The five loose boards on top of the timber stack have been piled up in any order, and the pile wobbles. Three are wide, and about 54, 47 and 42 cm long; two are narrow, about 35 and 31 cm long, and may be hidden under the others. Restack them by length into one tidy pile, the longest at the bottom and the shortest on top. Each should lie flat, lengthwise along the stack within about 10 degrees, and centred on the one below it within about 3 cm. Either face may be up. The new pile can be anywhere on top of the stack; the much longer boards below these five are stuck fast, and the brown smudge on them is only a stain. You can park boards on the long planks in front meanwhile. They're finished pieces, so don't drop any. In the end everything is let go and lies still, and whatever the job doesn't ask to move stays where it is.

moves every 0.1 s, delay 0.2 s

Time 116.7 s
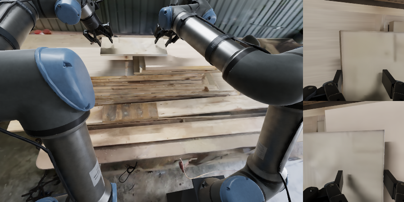C555 R523621430466593511594533512062 L450621422531593520594467510062

R513498501 L522502503
R512498500 L522501502
R512498501 L521501503
R512498501 L522501503
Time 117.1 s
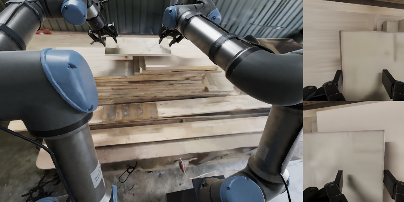C555 R528621431466593511594533512062 L455621422531593520594467510062

R512497501 L522501503500500499500
R511497501 L521501502
R511497501 L520501502
R512497501 L521502502
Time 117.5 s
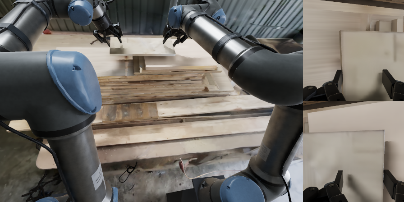C555 R534622432466593511594533512062 L462621423531593520594467510062

R512496501 L522502503
R512496501 L522502503
R512496501 L521501503
R512497502 L522501502
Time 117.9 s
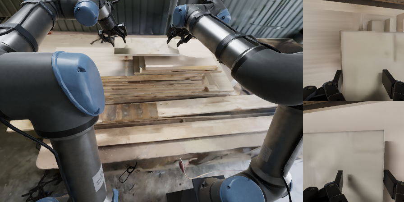C555 R540621433466593511594533512062 L467621424531593520594467510062

R512497502 L522501502
R511497502 L521501502
R511498501 L520502502
R511498502 L521502502
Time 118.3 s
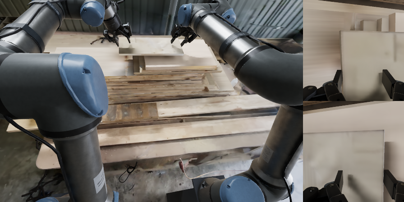C555 R546621433466593511594533512062 L473621425531593520594467510062

R512499502 L522502502500500499500
R512499502 L522501502
R512499501 L522501502
R512499502 L522501502
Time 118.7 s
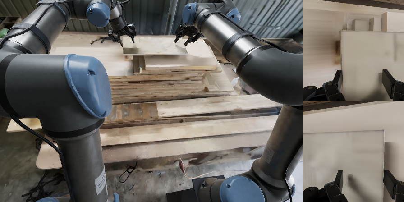C555 R552621434466593511594533512062 L479621426531593520594467511062

R512499502 L522501503
R511499502 L521501502
R511499502 L521501502
R511499502500498501500 L521502501
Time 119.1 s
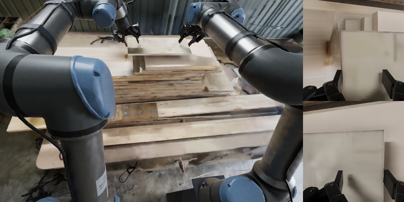C555 R558621435466593511594533512062 L485621427531593520594467511062

R512499502 L522501502
R512499502 L521501502
R512499502 L522501502
R512500502 L522502502499500499500
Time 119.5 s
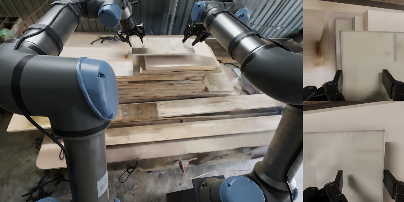C555 R563621436466593511594533513062 L490621428531593520594467510062

R513500502 L522502502
R511499502 L521502501
R511500502 L520503501
R511501502 L520504501
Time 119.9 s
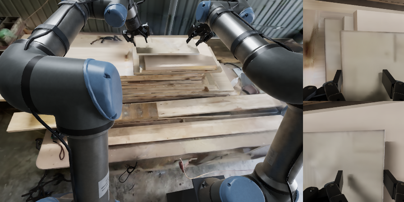C555 R569621437466593511594533513062 L496621428531593520594466511062

R512503502 L521505502
R512503502 L521505502
R512503502 L521505502
R510502502 L520504501
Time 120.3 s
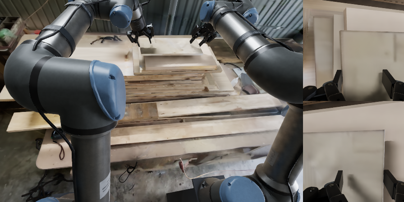C555 R575622438466593511594533513062 L502622429531593519594466511062

R510502502 L520504501
R511503502 L520505502
R512503502 L521505502
R512503502 L521505502500500500500
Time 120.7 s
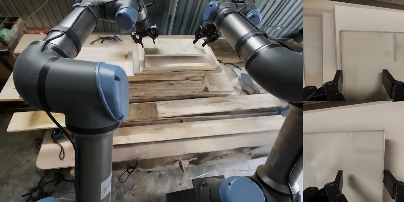C555 R580623439466593511594533513062 L507623430531593519594466511062

R512502503 L521505501
R510503502 L520505501
R504506501 L514508501
R499509500 L508511500
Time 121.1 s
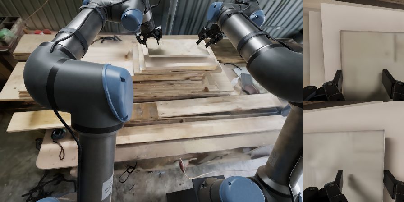C555 R586624440466593511594533513062 L513624431530593519594467512062

R497510500 L505512500
R497509500 L504511499
R498506500 L504507500
R498505500 L504506499
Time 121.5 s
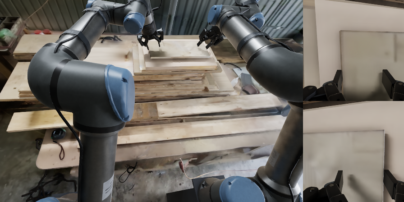C555 R587627440466593511593533513062 L514627431530593520594467511062

R501502500 L501504499
R504502500 L497505499
R506498500 L494501499
R508495501 L491495500
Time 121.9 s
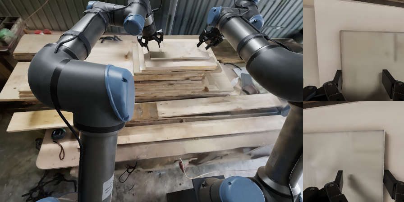C555 R587628440465593511593533514062 L514629431531593519594467511062

R507489501 L493489500
R506487501 L495486500
R505484500 L496484500
R505484500 L495484499
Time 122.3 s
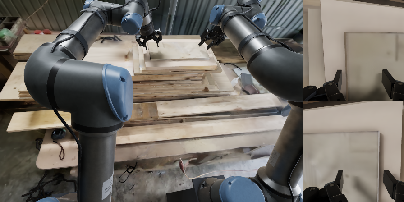C555 R589625440465593511593533514061 L511626431531593519594467511062

R503489500 L496489500
R502488500 L498488500
R501487500 L499488500
R502483500 L499485500
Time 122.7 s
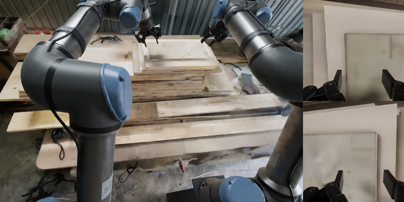C555 R590621440465593511593533514061 L510621430531593519594467511062

R502483500 L498484500
R502483500 L498483500
R502483500 L498484500
R501488500 L499487500
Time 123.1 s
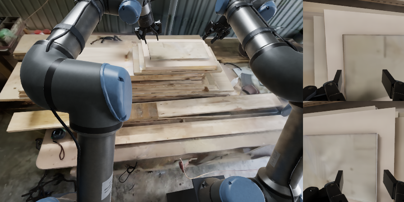C555 R591615440465593511593533514061 L510616430531593519594467511062

R501489500 L499488500
R501488500 L499488500
R502484501 L498484501
R502484501 L498485501
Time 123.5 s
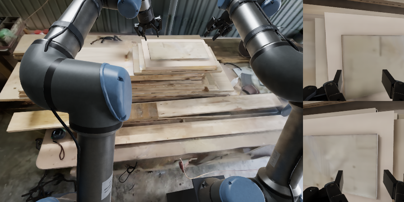C555 R591610440465593511593533514061 L509610430531593519594467511062

R502484501 L498487501
R502484500 L499487500
R502488500 L499491500
R501494500 L499497501
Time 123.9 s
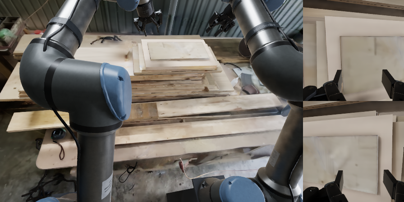C555 R592604441465593511593533514061 L509604430531593520594467511062

L499502501
L500503501
L500503500
L500503501
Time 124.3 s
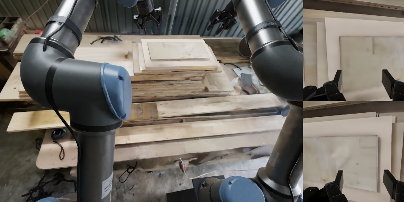C555 R592602441465593511593533514061 L509602430531593520594467511062

L500503501
hold
hold
hold
L498501499
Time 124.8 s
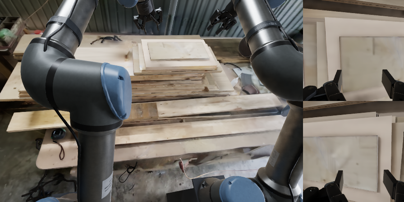C555 R592602441465593511593534514061 L509603430531593519594466511062

L491501497
L481502494
L471501490
L463503486
L456505481
L450507475
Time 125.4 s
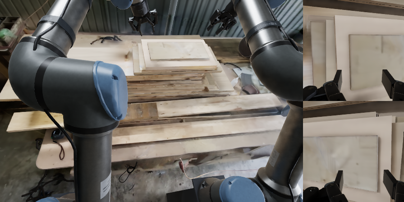C555 R592602441465593511593534514061 L500605427531593519594467511062

L446510468
L444514461500500501500
L444517455
L445521449
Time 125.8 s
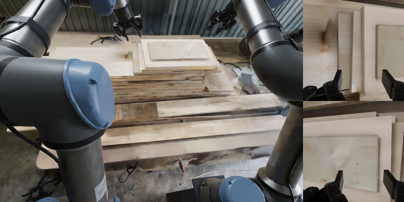C555 R592602441465593511593534514061 L483609418531593519594467511062

L447525443
L452528438
L458531435
L463533433
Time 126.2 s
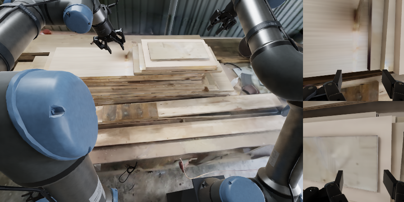C555 R592602441465593511593534514061 L462619396530593518594467512062

L469534433
L475535434501499500500
L482535437
L486535441
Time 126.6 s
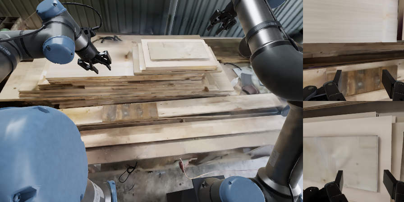C555 R592602441465593511593534514061 L451630375530593519594467512062

L491532447
L494528455501500499500
L497523463
L499517473
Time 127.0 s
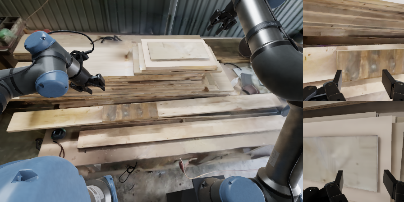C555 R592602441465593511593534514061 L446644352531593519594467512062

L500510484
L500504494
hold
hold
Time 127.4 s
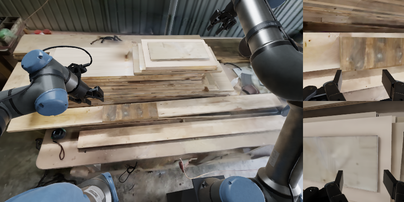C555 R592602441465593511593534514061 L446648344531593520593466512062

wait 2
R497500499
R489502497
R477505493
R463507488500499500500
R453510483
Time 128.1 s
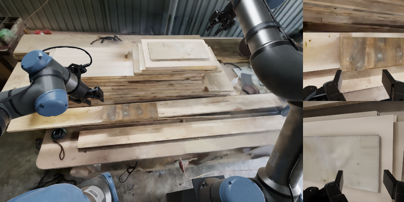C555 R589604440465593510593534514061 L446648344531593520593466512062

R444514476500498499500
R438517469
R435520461500498499500
R433524453
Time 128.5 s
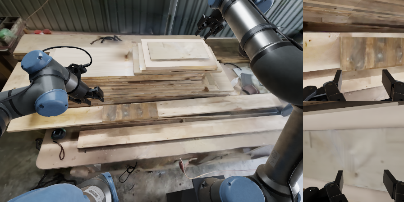C555 R570609432465593509593533515061 L446648344531593520593466512062

R434526445500498499500
R437530438
R443532433501498500500
R449534428
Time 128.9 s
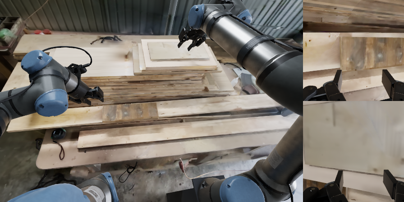C555 R546619413466594508593532517061 L446648344531593520593466512062

R457534425501498501500
R464534425
R472534427
R479532431500499500500
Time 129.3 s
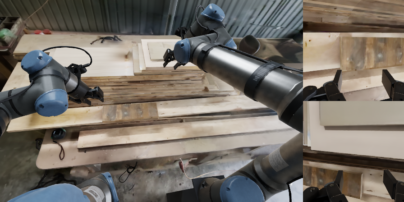C555 R530633386465593508593533519061 L446648344531593520593466512062

R486529437
R491525446500498501500
R495521456
R498515467
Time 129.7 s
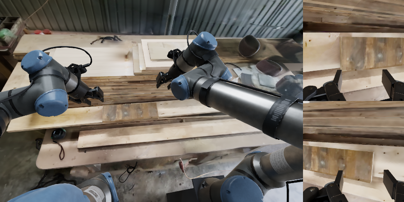C555 R525644363465593508592533520061 L446648344531593520593466512062

R499509480
R499503492
hold
hold
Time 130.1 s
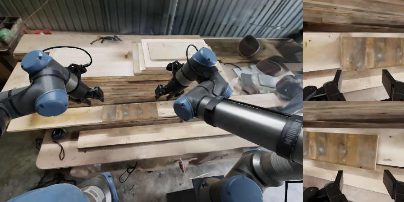C555 R524649354464593507592534521061 L446648344531593520593466512062

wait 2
R499505501 L501506501
R498511501 L501511502
R498517502 L502516502
R498518502 L503517502
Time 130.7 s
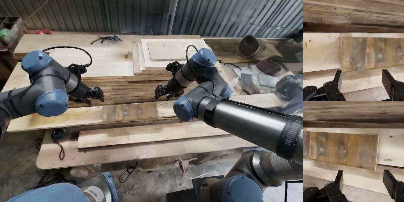C555 R524650354464593508592534521061 L446650345531593520593466512062

R498518502 L503517502
R498517502 L503517503
R498515501 L502514502
R498515501 L503515502
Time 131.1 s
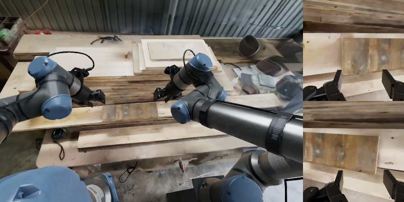C555 R523656355464593508592534521061 L447655346531593520593466512062

R498516501 L502515502
R498517502 L503517503
R498517502 L502516503
R498517502 L503517502
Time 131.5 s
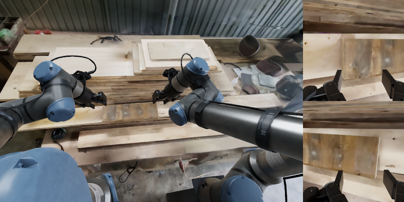C555 R522661356464593508592534521061 L447661347531593520593466512062

R498518502 L503517502
R498515501 L503515502
R498515501 L502514502
R498516501 L502515502
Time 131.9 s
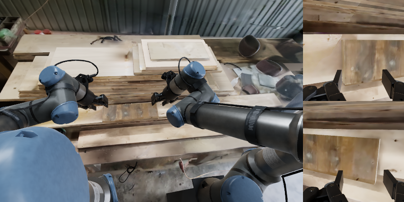C555 R521667357464593508592534521061 L448666348531593520593466512062

R498518502 L502517502
R498518502 L503517502
R498517502 L503517502
R498518501 L503517502
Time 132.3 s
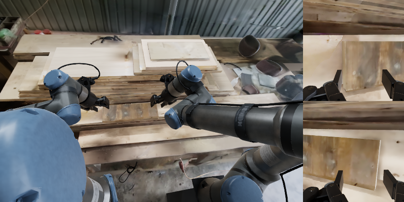C555 R520672357464593508592534521061 L449672349531593520593466512062

R498515501 L502515502
R499514500 L501514501
R500513500 L501513500
R500513499 L501512500
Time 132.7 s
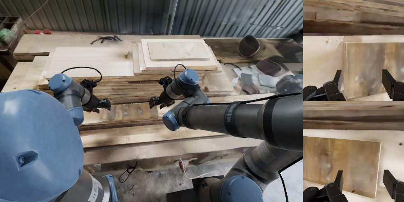C555 R519677358464593508592534521061 L449677349531593520593466512062

R499511499 L502510500
R499509499 L502509500
R499509499 L503509499
R498509499 L503508499
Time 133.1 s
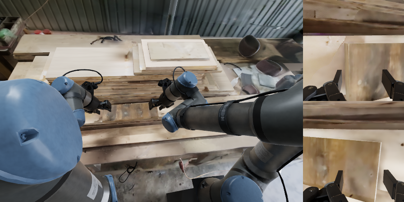C555 R519681358464593508592534521061 L450681350531593520593466512062

R497509499 L503508500
R496506499 L504505500
R495503499 L506503500
R495500499 L507501500
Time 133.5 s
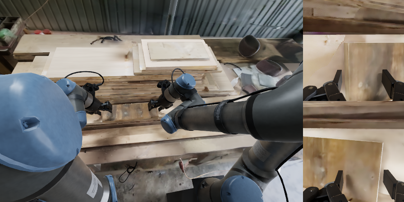C555 R518683358464593508592534521061 L451683350531593520593466512062

R495500499 L506501500
R497500499 L504501500
R497500499 L503501500
R497499499 L503500500
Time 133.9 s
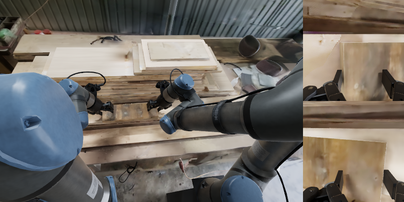C555 R517683357464593508592533521062 L452683350531593520593466512062

R497498499 L503500499
R497496499 L503498499
R497494499 L503496499
R496489500 L503490500
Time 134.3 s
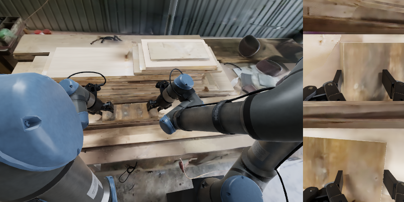C555 R517683357465593508592533520062 L452683350531593520593467512062

R496484500 L503485501
R496484501 L503485501
R497490500 L503491500
R497496500 L503497500
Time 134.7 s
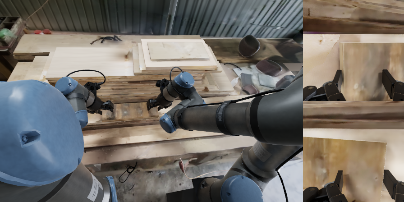C555 R517679357465593508592533520062 L452679350531593520593467512062

R497497500 L503499500
R497498500 L503500500
R497498500 L503500500
R497498500 L503499500
R497498500 L503499500
R497498500 L503500500
R497498500 L503500500
R497498500 L503500501
R497498500 L503500500
R497498500 L503500500
R497498500 L503499500
R497498500 L503499500
R499493502 L506496502
R502488504 L508492504
R502488504 L509492505
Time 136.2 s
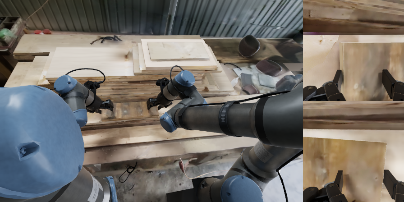C555 R517679358465593508592533520062 L452678350531593520593467512062

R502488503 L509490505
R503487504 L509489505
R504484505 L511486506
R504484506 L511486506
